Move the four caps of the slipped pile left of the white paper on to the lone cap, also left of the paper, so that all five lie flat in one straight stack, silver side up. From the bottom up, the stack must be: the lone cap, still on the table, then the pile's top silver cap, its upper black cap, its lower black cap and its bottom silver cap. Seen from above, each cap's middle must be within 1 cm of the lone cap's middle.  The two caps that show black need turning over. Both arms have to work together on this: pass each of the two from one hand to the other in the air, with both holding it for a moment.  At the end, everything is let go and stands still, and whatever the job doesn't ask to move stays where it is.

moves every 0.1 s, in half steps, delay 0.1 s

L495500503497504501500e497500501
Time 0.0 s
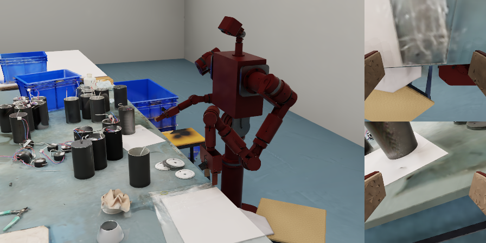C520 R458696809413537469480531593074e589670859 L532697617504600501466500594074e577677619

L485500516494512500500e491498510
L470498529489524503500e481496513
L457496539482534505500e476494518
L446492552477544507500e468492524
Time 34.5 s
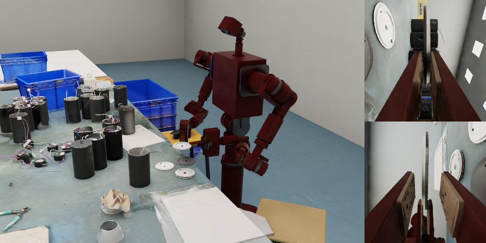C520 R500682686492500400500600500021e534690824 L510681679403500474500400500005e569675628

R500500494
R501500496500500500479
R503500499500500500479
R500500500500500500495
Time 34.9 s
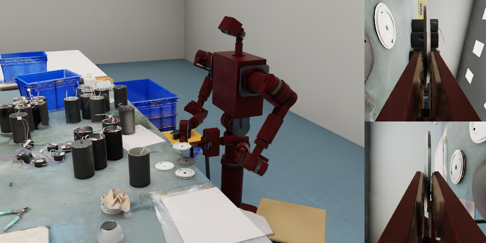C520 R500682685492500400500600500005e534690823 L510682679403501474499400500005e569675628

R500500500500500500495
R500500500500500500495
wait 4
L500500500500500500524
L498500499500500500524
L498500499500500500508
hold
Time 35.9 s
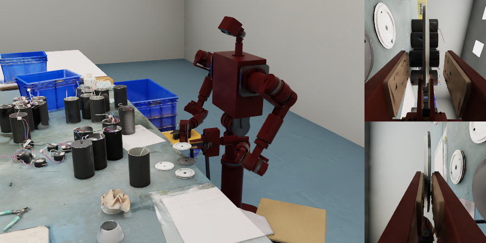C520 R500682685492500400500600500005e533690823 L510682679403500474500400500029e569675628

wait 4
R502500488506498502495 L511500504
R501500475510496501495 L523500507
R500498473511498504495 L527500506e480496519
R502500473512498502495 L525500506e468490522
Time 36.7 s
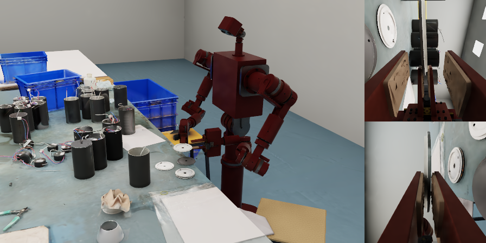C520 R500683682493507400501600507005e529689820 L514682680403501474499400500029e569675629

R502500473512496502495 L519506508
R500500473512496502495 L518516510
R501502471512496502495 L519518508e488500526
R502500473510498501495 L517516507500498500500e481496528
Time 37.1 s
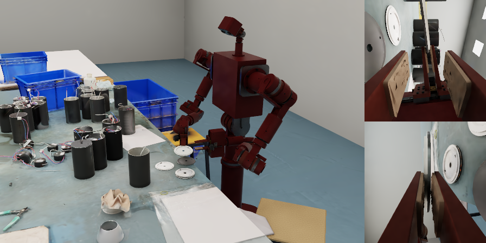C520 R502683676497516401499599516005e526687814 L518685681403501474499400500029e567675633

R502500473510498501495 L508518507
R503502471513496500495 L507524504
R503500471513496500495 L508526502
R502500473510496501496 L508526502500498500500e495500517
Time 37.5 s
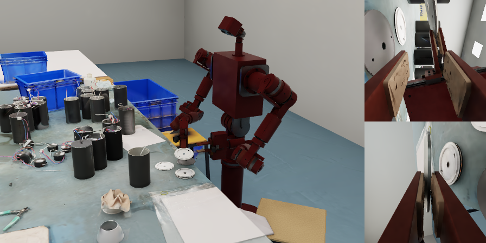C520 R502684670499525403499597525005e525685807 L520688682404500473500400500029e566675636

R500500485506498502495 L506516502e486496519
R500500485506498500495 L501510503
R501504482508498500495 L499516502
R501500482508498500495e477488480 L500518500
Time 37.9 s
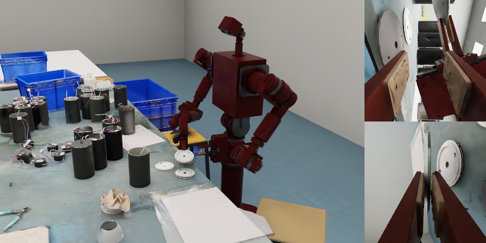C520 R502685666500530405498595530005e523683801 L521692682404500472500400500029e566676638

R501500484506498500495e474488484 L502516501
R499500483506498502495 L502516501500498500500
R500502485506498500495 L502514501
R501500490 L502510501
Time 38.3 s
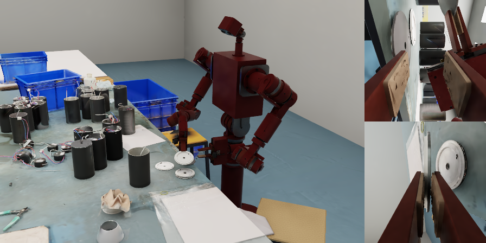C520 R502685663501535406498594535005e520681798 L521696682404500471500400500029e567677639

R501500490504500501496 L500508500
R501502490504500499495e475490492 L500510500e496498507
R501500490504498499495e471488493 L502510501e495498509
R500500492 L499508502
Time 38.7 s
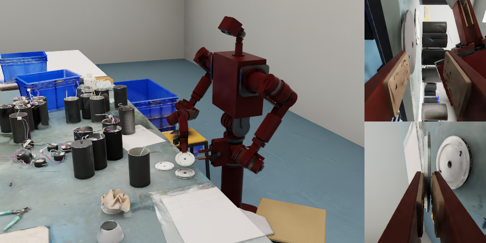C520 R503685661502538407498593538005e517679795 L521698683404501472500400499029e567677639

R500502492504498501495 L500508500
R500500494 L500506500
R500498494 L500506500
R502502494502500501495e480492496 L500506500
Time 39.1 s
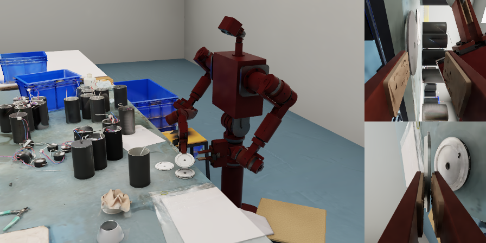C520 R502686660503539408498592539005e515677794 L521699682404500471500400500029e567677640

R502502494e476490497 L500506500
R499500496504500501495 L500506500
R499500496 L500504500
R499500496 L502504501498498499500
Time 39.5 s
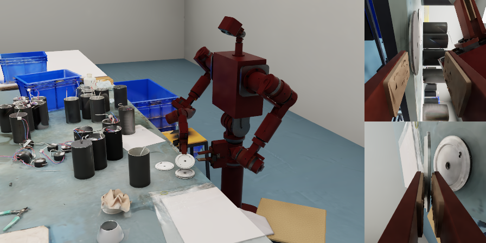C520 R502686659503542409498591542005e512676793 L521700682404500471500400500029e568677640

R499500496502498501495 L502506501
R502500494e480490496 L499506502
R502500494e478490497 L500504500
R499500496502500501495 L500504500
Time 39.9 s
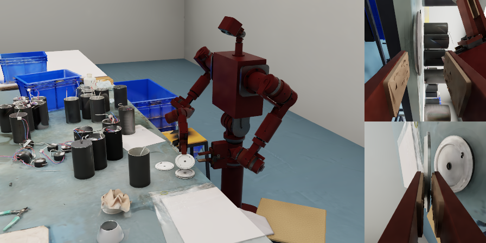C520 R503685657503542409497591542005e510674792 L521701682404500470500400501029e568678641

R499500496 L500504500
R499500496503498499495 L500504500
hold
hold
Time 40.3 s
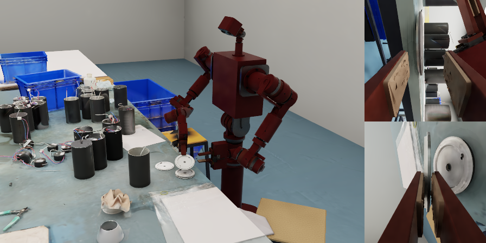C520 R502686657504544410498590544005e509673791 L521702682404500470500400501029e568678641

hold
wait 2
R500508492
R503516482
R504510489
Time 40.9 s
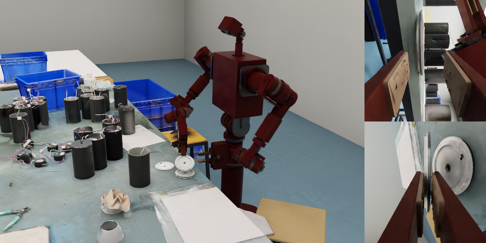C520 R502688655504544410498590544005e509673790 L521702682404500470500400501029e568678641

R504512489
R503518484
R504512489e491492495
R502506494e488494498
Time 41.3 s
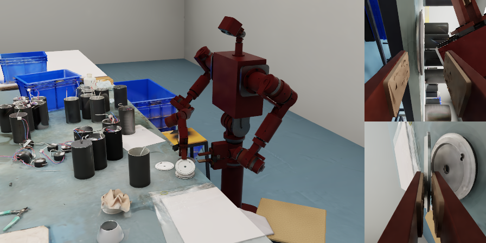C520 R503691653504544410498590544005e510672788 L521702682404500470500400501029e568678641

R499506496
R499504497497502501514
R499500497494502500513
R500500500490500499518
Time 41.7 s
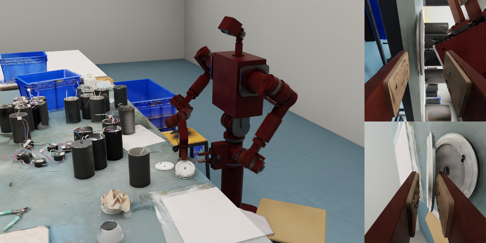C520 R503691652503541409498591541018e509672789 L521702682404500471500400501029e568678641

R499500502490500499513
R500502500492500500517
R500502500490500499514
R500498500490500497517
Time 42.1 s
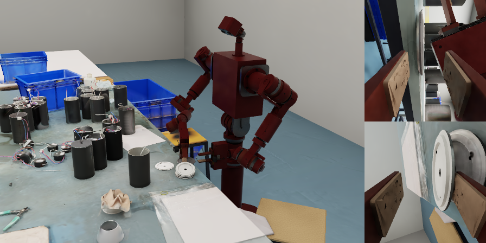C520 R503690651504534406497594534045e510674790 L521702682404500471500400501029e568678641

R500498500492500498514
R499496497496500501514
R499498496498500499510e514502494
R500498492e518502491
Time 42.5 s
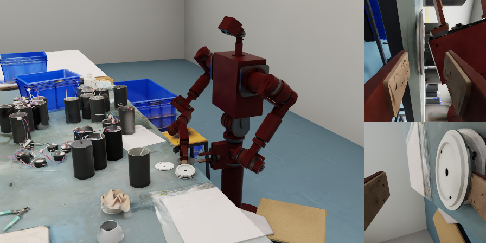C520 R502691651504531405497595531069e511674791 L521702682404500471500400501029e568678641

R502498492
R502498494
hold
R499500502
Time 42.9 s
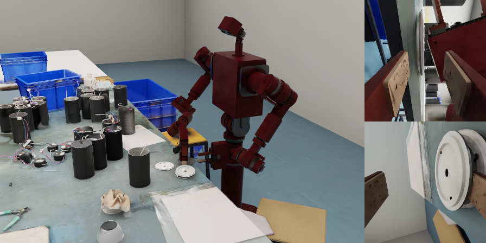C520 R503691650504531405498595531069e512675790 L521702682404500471500400501029e568678641

R498500506
R498500514
R499500523
R498498527
